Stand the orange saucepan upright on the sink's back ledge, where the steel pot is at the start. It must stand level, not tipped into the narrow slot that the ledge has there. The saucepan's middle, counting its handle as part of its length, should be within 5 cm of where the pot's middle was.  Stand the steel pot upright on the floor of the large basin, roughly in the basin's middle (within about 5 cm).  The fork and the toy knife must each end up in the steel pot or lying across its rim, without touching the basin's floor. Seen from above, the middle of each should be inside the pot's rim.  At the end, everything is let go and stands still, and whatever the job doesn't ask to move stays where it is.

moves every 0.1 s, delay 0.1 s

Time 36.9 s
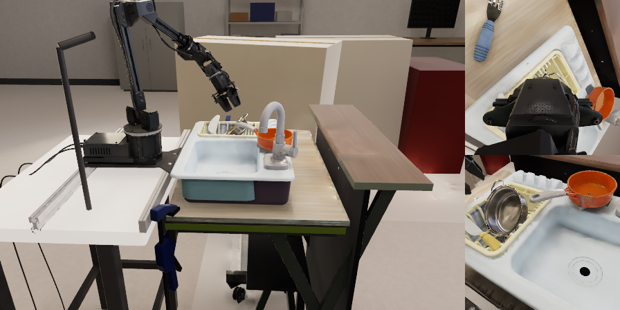C522 R500570511552582478436555554032

R499497475496496491500
R501498478495495491500
R501499479496496493500
R501499486498498495500
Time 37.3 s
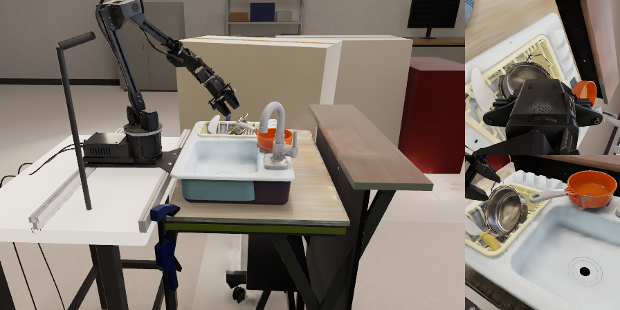C522 R499570502563574477440566545032

R503501490
R504503492
R504503492
R504503493
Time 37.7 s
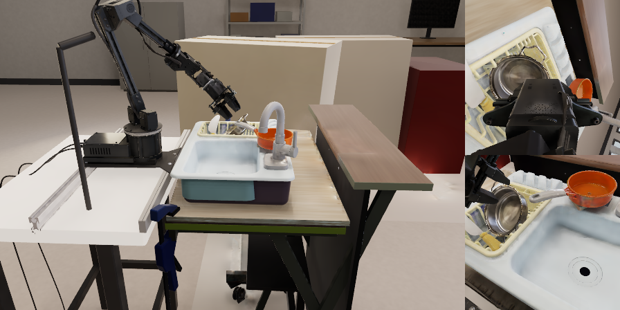C522 R500571498566571477441568543032

R505503493
R505503493
R504504493
R502502495
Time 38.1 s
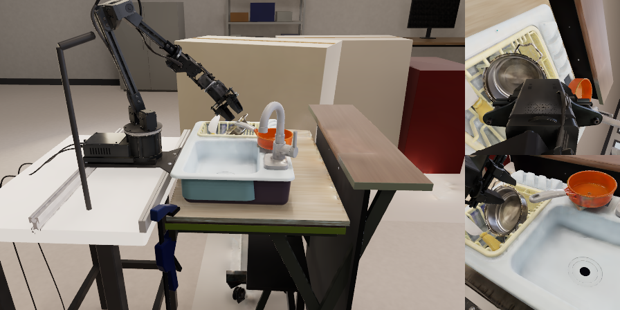C522 R502571496567571478442569544032

R501501497
hold
R501500498
R501500498
R501500498
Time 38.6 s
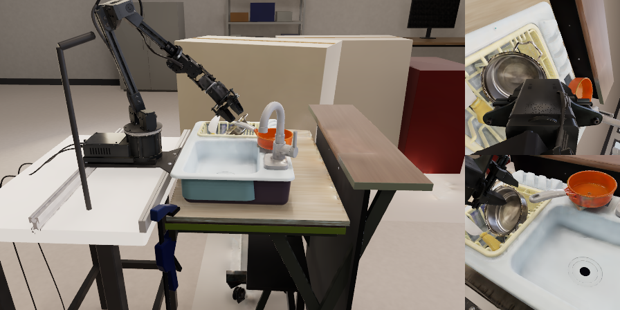C522 R502572496567571478442569544032

hold
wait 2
R505503499
R511507498
R512508498501500500500
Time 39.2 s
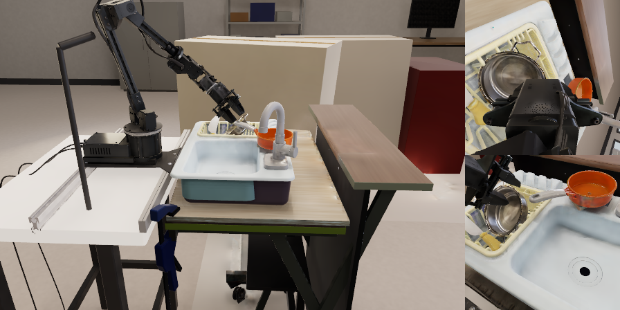C522 R504573495567571477442569544032

R512508498
R510506498
R507505498
R505502501500501499468
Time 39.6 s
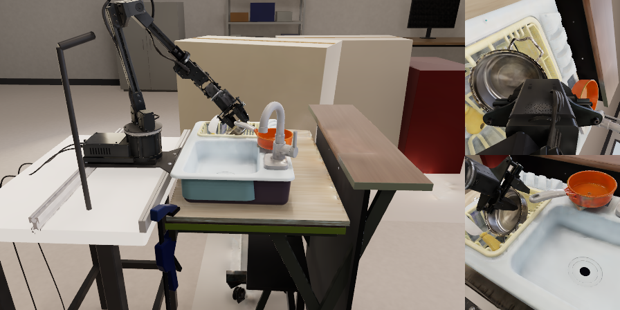C522 R506577493566572477441568544032

R504499501500501499468
R503498501500500499482
R501499501499499500490
R501499501499499500490
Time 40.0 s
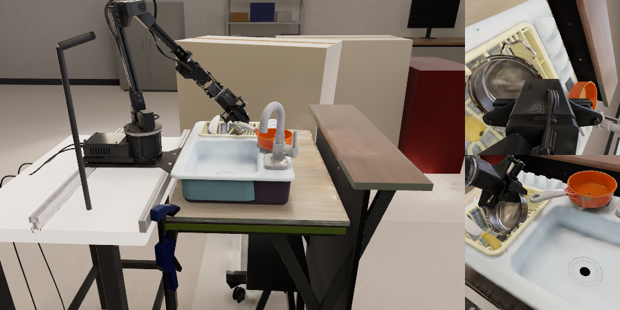C522 R508577494567570477444568547010

R501499501499499500490
R499493501
R499485502
R499479502
R498476501501499498490
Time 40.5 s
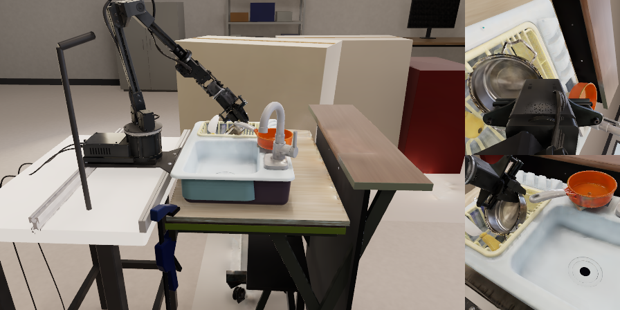C522 R507575494565572478440567544010

R498471501
R498469502
R498469501
R498471501
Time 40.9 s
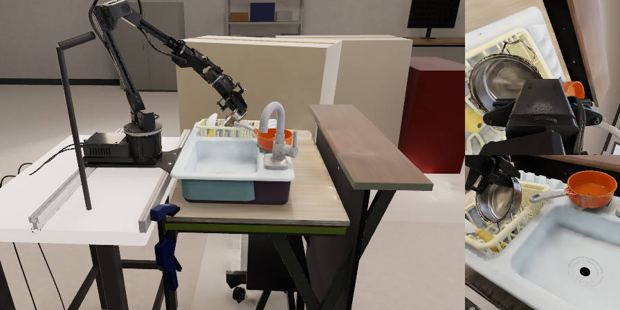C522 R506566495566572479440567543010

R499481500
R500490500
R499495499
R499495499
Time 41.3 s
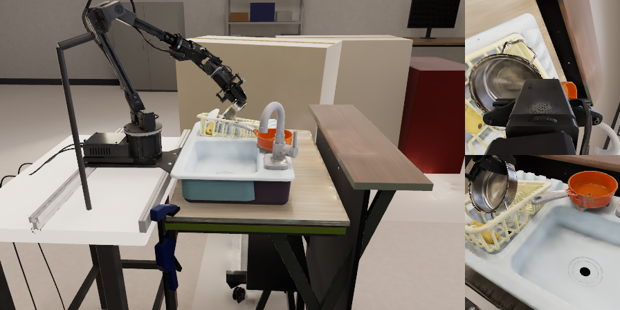C522 R506562496567572479441568544010

R500495499
R500495499
R500496499
R500498499
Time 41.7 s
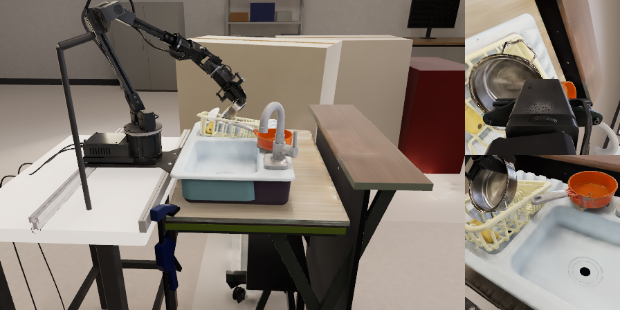C522 R506561496567571479441568544010

hold
hold
hold
R500506499
R500512498499501500490
